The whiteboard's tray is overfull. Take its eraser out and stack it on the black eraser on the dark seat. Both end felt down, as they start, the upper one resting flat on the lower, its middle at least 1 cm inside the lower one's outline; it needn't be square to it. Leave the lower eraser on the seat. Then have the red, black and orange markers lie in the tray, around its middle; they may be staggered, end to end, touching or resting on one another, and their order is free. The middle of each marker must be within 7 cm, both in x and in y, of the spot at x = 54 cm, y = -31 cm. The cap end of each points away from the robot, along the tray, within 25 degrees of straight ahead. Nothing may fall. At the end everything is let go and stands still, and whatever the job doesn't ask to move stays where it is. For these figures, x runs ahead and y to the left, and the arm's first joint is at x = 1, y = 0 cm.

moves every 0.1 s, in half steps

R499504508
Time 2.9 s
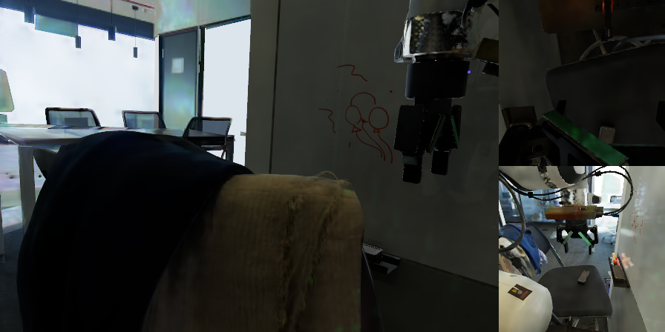C509 R567523373504600503424505436089e621442267

R496508518
R492520543500498500500
R489530568
R485542601500494500500
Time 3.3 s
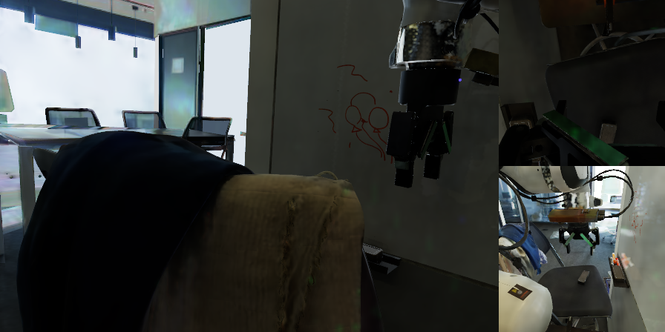C509 R565526377503600503424504436089e619439271

R485550624499492498500
R482560646498490497500
R478566661498488494500
R475572671498488494500
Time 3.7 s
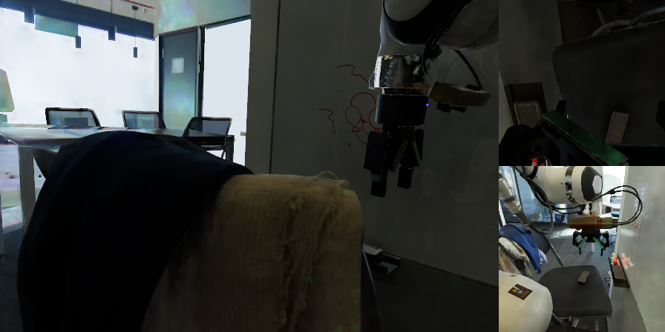C509 R563535395502600504426504433089e609432288

R470574674498488494500
R470574670496488495500
R468572664498488497500
R470562647498490497500
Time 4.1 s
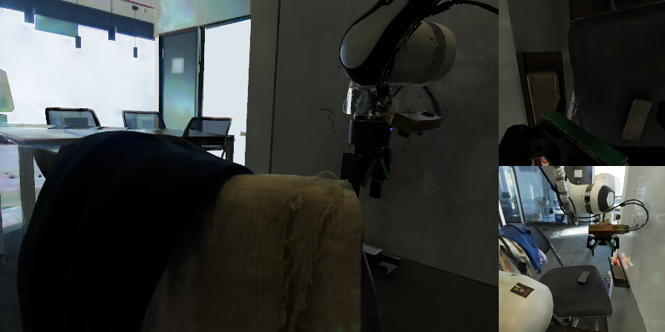C509 R560545417503600504429505430089e595429312

R474554632499492498500
R480536600499494498500
R485520574
R488506547
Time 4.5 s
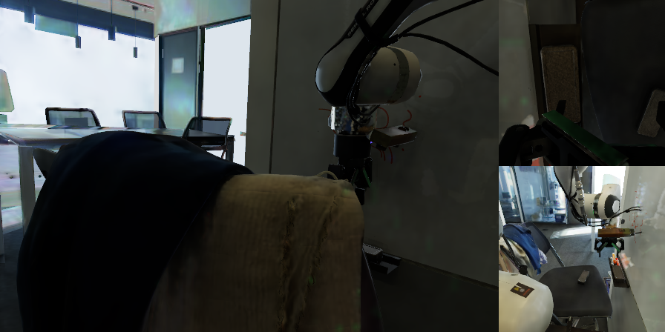C509 R558552430505600503430505428089e585432325

R492498529
R493494518
R496494511
R496494508
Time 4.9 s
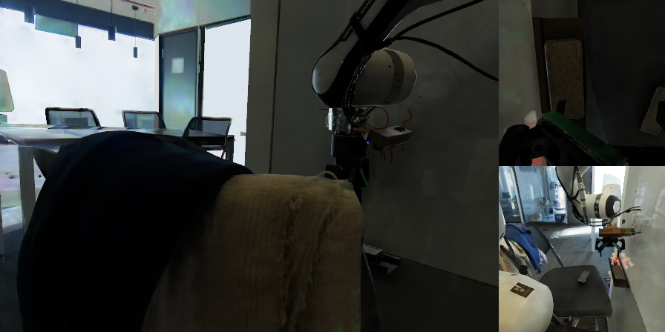C509 R557552432505600503431506428089e584433327

R496494508
R496496505
R498498504
hold
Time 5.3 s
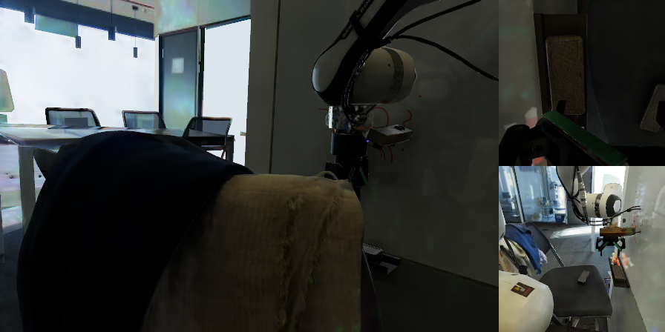C509 R557551433504600504431505428089e584433327

hold
hold
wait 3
R495510506
R488520517500498500500
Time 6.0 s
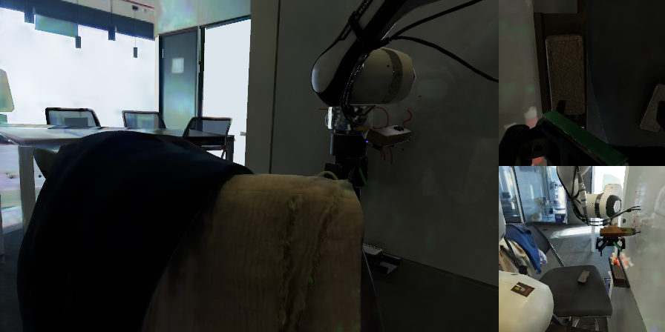C509 R557552433504600503431505428089e583433328

R475542534502498499500
R464562549503498498500
R453582568506498495500
R446596578506498495500
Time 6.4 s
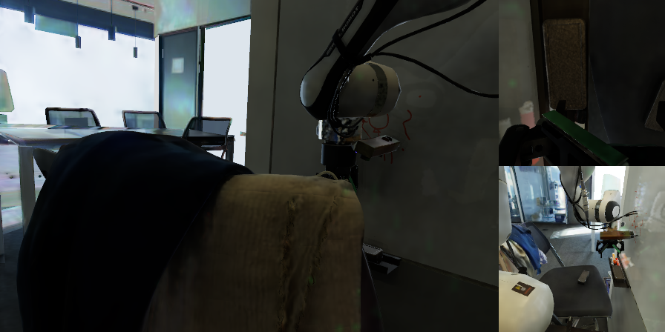C509 R552559438505600504432506427089e578437335

R443604580506498495500
R445606581508498497500
R456598568506498498500
R465588554
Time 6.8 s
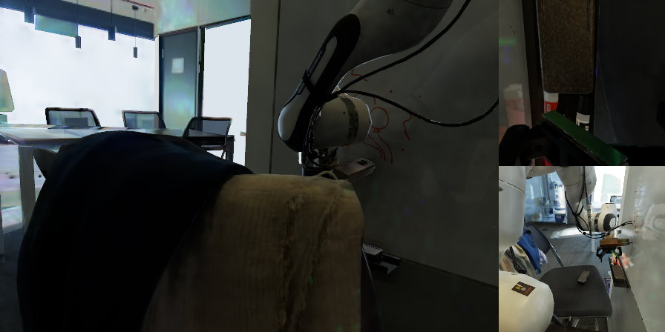C509 R545574447507600506433509426089e568446346

R479568536
R490550523
R498524507
R502506496
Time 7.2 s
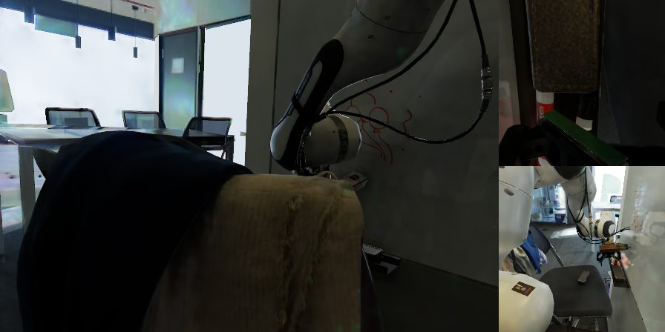C509 R544581449509599506434510426089e565451350

R511496484
R521492474
R536492458
R548490447
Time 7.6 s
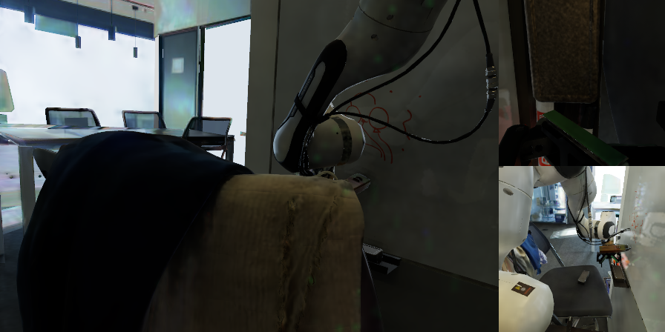C509 R546582447508599506433510426089e566450350

R557490440
R562488436
R559488436
R556490438
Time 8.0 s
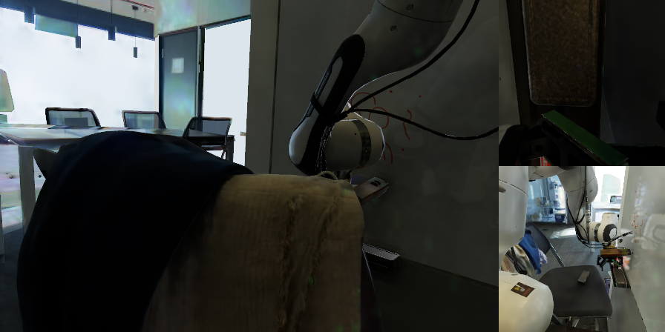C509 R554582441508600505433509427089e569446346

R544490449
R534490459
R521488472
R513488480506498501500
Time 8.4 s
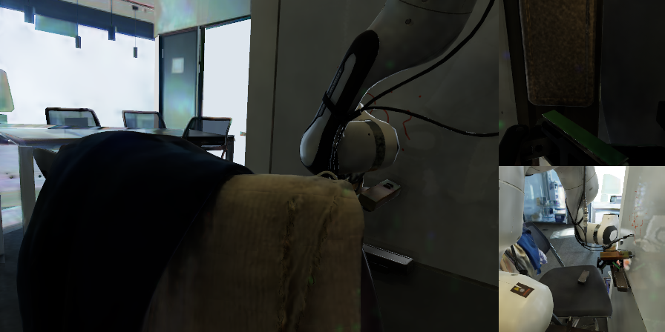C509 R558582437507600505433509427089e572443344

R509474486506498501500
R508460487
R509440488504498499488
R509424486504500499488
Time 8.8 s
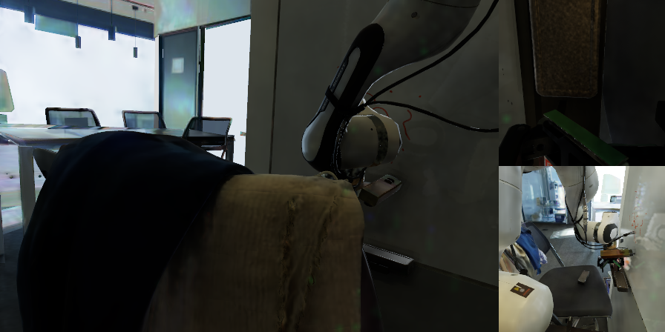C509 R558578438507600507434510426082e573442342

R522434476505500496489
R532450466508502494500
R551470454512504489500
R563484448515504486500
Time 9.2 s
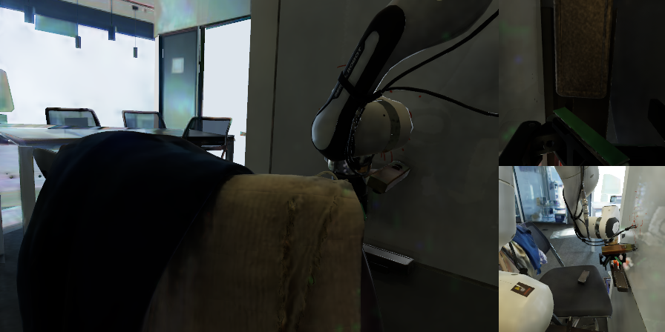C509 R563572436511599510435515426076e577438337

R572492446521502484500
R577494443524502485500
R576494441525502486500
R572492439526502488500
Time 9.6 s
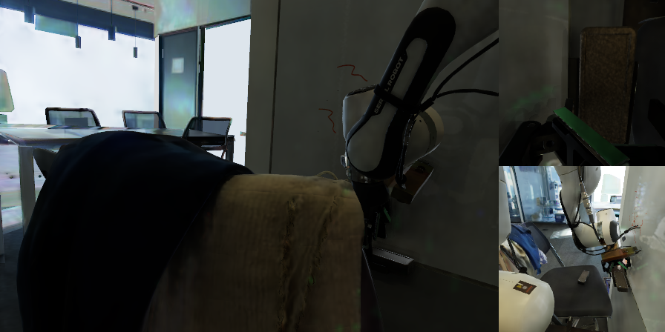C509 R577572432524595520437531428076e582435333

R560492443524500492500
R547492445521500494500
R529492456516500498500
R516492465513500500500
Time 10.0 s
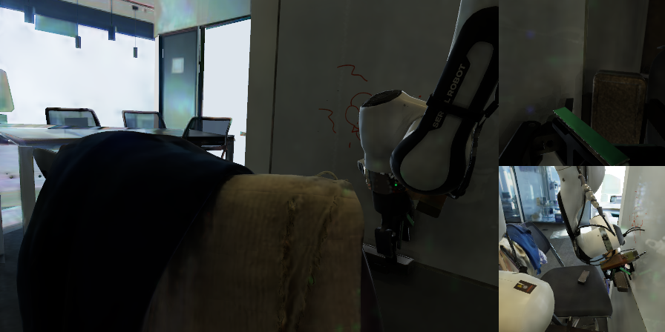C509 R587572427531591528440541431076e586433329

R501494474509500506500
R493494480508500507500
R487496482506500508500
R487496482505500506500
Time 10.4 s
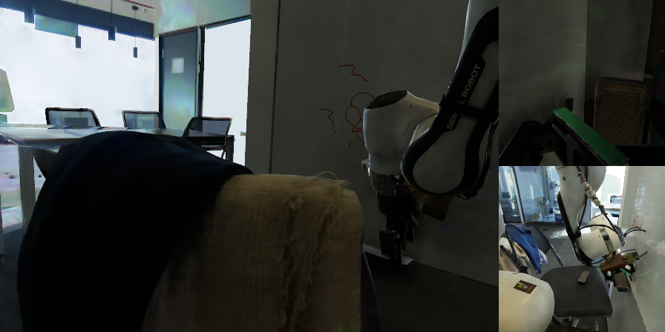C509 R588572426531590529440543432076e588433328

R485496484505498506500
R485496484503498508500
R488496484502498506500
R493496488
